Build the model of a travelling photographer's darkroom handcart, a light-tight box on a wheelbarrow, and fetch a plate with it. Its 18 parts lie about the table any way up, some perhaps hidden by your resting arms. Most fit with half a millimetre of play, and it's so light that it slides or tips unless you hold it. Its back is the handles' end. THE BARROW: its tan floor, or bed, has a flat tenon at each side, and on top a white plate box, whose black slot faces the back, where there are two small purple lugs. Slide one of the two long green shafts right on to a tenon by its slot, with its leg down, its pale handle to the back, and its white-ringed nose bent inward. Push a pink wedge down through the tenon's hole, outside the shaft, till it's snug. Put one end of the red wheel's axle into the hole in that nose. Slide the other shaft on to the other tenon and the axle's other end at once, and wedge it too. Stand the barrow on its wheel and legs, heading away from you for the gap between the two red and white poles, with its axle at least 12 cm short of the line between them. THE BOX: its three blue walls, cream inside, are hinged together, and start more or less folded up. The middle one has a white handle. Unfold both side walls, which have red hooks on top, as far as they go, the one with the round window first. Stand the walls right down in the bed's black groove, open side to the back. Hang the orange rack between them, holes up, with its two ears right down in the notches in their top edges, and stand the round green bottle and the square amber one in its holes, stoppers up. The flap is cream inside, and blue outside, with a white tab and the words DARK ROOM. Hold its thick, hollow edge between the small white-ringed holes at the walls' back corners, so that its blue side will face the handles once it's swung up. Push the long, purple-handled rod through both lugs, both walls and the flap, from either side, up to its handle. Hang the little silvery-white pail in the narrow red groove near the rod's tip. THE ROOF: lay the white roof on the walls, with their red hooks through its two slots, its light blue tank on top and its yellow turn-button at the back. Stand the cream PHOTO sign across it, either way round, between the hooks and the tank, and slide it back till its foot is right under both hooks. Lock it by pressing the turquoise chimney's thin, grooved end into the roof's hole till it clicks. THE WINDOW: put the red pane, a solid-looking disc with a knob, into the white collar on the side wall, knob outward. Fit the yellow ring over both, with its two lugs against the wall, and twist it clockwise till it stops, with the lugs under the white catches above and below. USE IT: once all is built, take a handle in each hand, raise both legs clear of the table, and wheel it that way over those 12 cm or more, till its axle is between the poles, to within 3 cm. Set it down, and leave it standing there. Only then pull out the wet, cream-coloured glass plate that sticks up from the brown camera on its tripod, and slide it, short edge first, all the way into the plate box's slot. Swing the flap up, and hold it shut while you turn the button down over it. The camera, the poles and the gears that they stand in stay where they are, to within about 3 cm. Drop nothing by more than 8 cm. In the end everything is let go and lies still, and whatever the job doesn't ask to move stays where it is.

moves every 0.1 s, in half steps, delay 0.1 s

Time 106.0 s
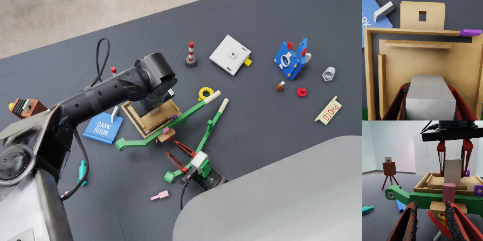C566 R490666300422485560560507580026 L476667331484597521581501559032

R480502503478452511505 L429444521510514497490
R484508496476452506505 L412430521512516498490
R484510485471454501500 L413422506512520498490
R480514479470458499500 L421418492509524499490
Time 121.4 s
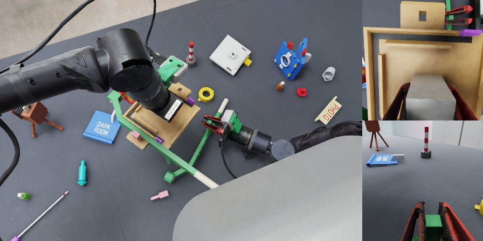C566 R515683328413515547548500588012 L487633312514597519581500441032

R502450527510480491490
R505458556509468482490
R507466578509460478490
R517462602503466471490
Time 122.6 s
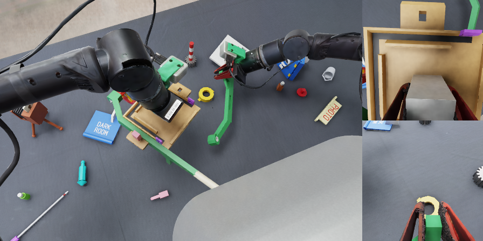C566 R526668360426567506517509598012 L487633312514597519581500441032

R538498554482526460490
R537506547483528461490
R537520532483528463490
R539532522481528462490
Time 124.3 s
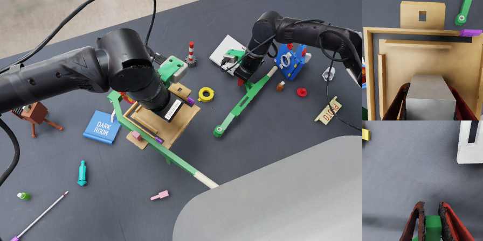C566 R551691366491599489563514576012 L487633312514597519581500441032

R497536497
R497524497
R496514499
R498506499
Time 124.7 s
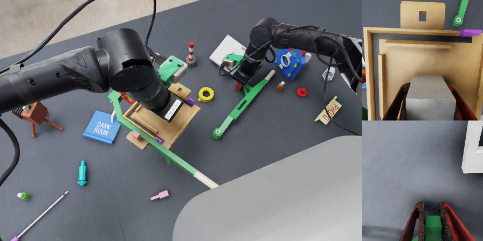C566 R551696365491599488563514576012 L487633312514597519581499441032

hold
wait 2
R497502501502498501514
R497502501502500501514
R500502500500500500511
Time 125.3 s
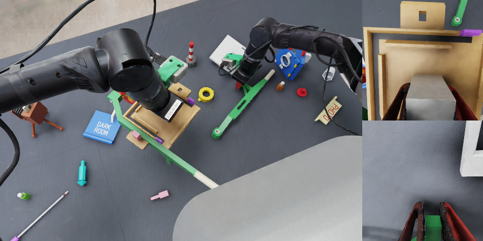C566 R550696366491599489563514576018 L487633312514597519581499441032

hold
hold
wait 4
R502476501
R503450503
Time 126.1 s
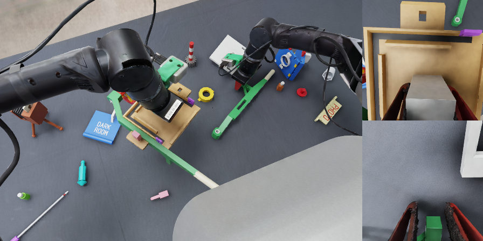C566 R550696365491599489563514576024 L487633312514597519581499441032

R507430503501492503500
R511418509504484506500
R509426493506460513510
R505434478507442520510
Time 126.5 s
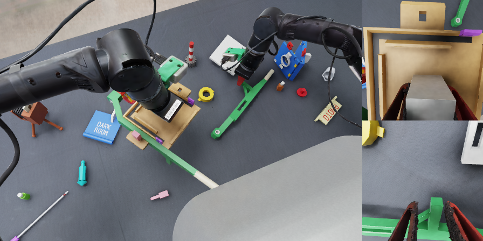C566 R550685364489599488553516583026 L487633312514597519581499441032

R504448469506434522514
R506456470508430523509
R503468467507428525513
R503476465507428525509
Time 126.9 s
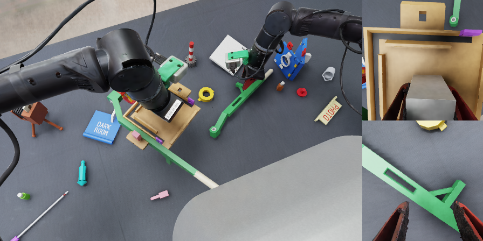C566 R549676357481597484501517599043 L487633312514597519581499441032

R504492463506430524508
R505502461504430521500
R502512462504434521500
R500518463503438519500
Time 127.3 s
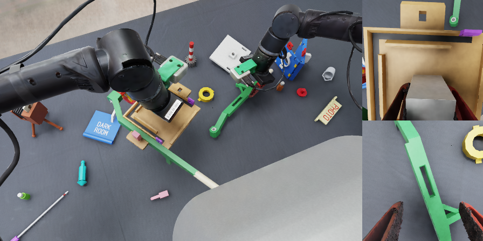C566 R548674351476594478453509588053 L487633312514597519581499441032

R502518475503454514500
R502516484501470509500
R501508492500486504500
R503502499
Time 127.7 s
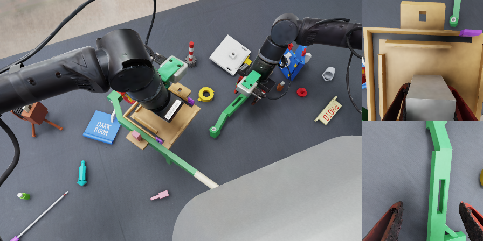C566 R548678345475592470424500565053 L487633312514597519581499441032

R502498501
hold
hold
R503498503
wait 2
R490510503489500489500
R481520505477500476500
R462526504474498472500
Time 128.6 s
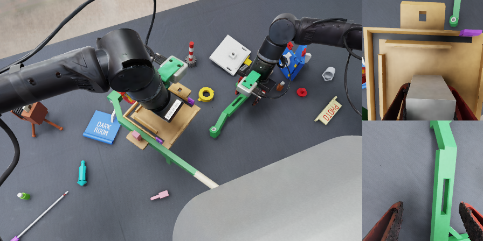C566 R549679345480592466424507565053 L487633312514597519581499441032

R451530498475498477500
R463534491486498486490
R476536486496498494490
R491526485499500497493
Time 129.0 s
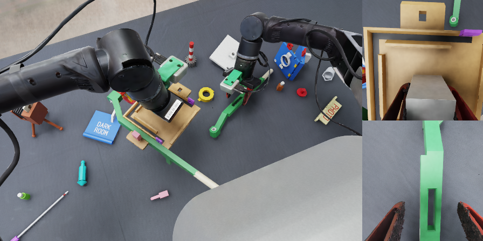C566 R542684345492588454426525562047 L487633312514597519581499441032

R498520488
R500510496
R501506498
R500502500500500500460
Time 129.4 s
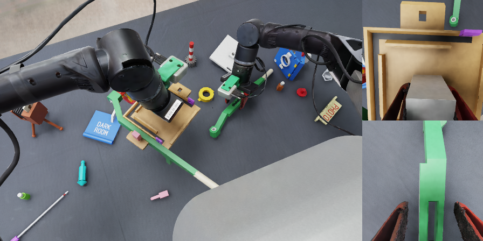C566 R542687343493588453426527562043 L487633312514597519581499441032

R500502500500500500460
R502502501500500500472
R502502501500500500477
R500502500500500500477
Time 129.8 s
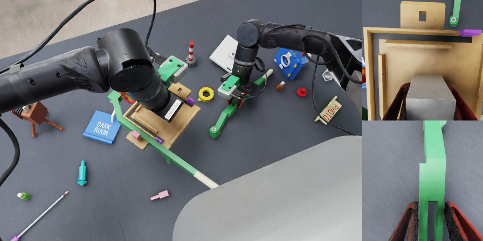C566 R542687343493588453426527562024 L487633312514597519581499441032

R500502500500500500477
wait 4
R501476496
R501450496
R475430492490516503490
R448416490485532505490
R423418482471550503490
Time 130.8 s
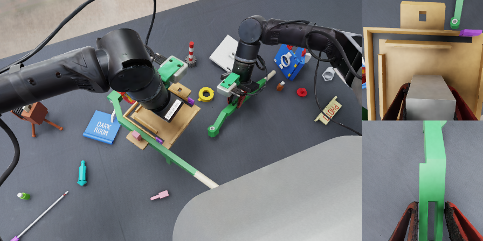C566 R539680341489586450431530566024 L487633312514597519581499441032

R413422476457560504490
R422430475448560501490
R439434475443556496490
R450436486438552492490
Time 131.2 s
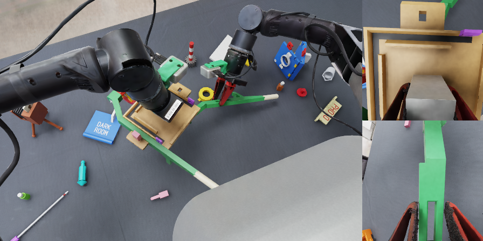C566 R524665335464566434461554575024 L487633312514597519581499441032

R457434494436550493490
R458434502434546493490
R459432511431544494490
R448430528431542494490
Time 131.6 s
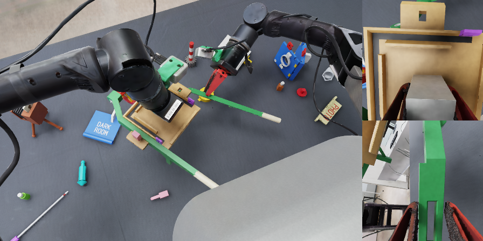C566 R515652334442536427489586551024 L487633312514597519581499441032

R438428535431540496490
R436442519445530497490
R442456505460520497490
R464474492479508498490
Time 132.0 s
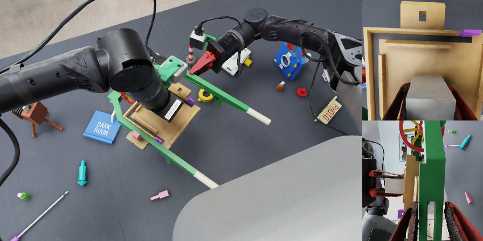C566 R505641340425510435501599514024 L487633312514597519581499441032

R481486484
R492492488
R498492495
R498492499
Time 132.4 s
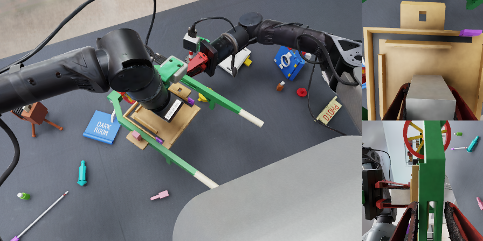C566 R500639337423506437503600506024 L487633312514597519581499441032

R500492500
R500492500
R500490500
R500492500
R500496500
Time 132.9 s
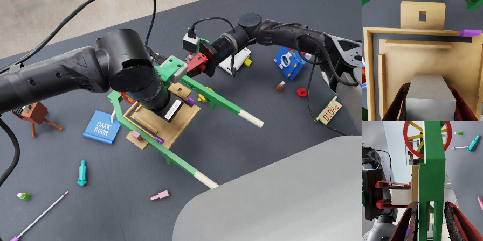C566 R500639337423505437503600505024 L487633312514597519581499441032

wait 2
R497498497
R494500493
R489500489
R488500487500502500490
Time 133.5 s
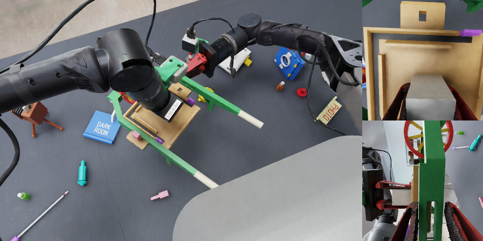C566 R499638336423505437503600505024 L487633312514597519581499441032

R487500484
R488500482
R488500482
R487498480
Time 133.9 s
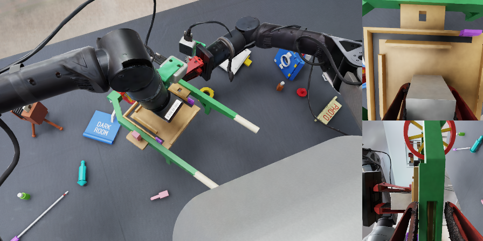C566 R497638334422505438503600505024 L487633312514597519581500441032

R487500480
R487500480
R490502483
R491502485
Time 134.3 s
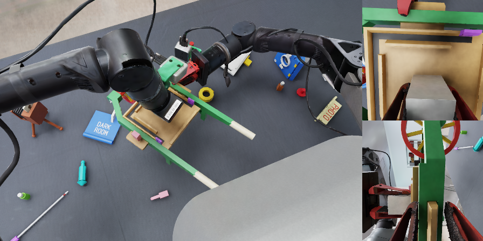C566 R494638330422505438503600504024 L487633312514597519581500441032

R494502489
R493502491
R496500494
R497500497
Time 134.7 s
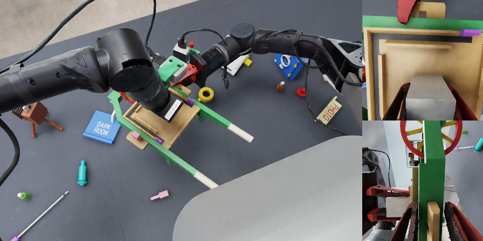C566 R493638328422505438503600504024 L487633312514597519581499441032

R497500497
R498502495
R499502497
R499500497
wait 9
R498498499
R499496502
R499496502501500498516
R499498502501500498516
R499498502502500501513
R502498505
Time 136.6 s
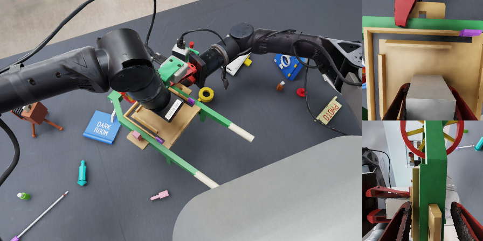C566 R492638328422505437503600504037 L487633312515597519581499441032

R506500507
R506500507
R504500506
R502500505
R503500503
R521496517
R539494533
R543514543503506497500
